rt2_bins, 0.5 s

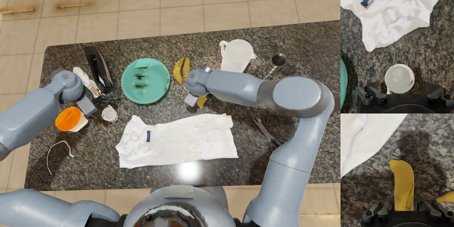R 536 -117 24, 20 -16 -97, 62 79 0, 33. L 426 363 125, 0 0 -100, -64 77 0, 88. Camera 156 -35 1020, 27 9 -96, 1 -100 -10

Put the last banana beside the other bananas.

0 132 132 171 128 127 128 179 128 128 128 128 128 128 36
